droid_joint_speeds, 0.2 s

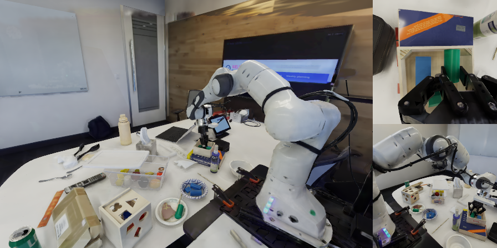R joints -16 62 -11 -74 7 116 -51, 573 -275 95, -34 7 -94, -36 91 20, 30. Camera -94 563 658, 68 -65 -34, -68 -73 3

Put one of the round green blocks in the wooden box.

[-0.01, 0.08, 0.01, 0.07, 0.00, 0.01, 0.00, 1.00]
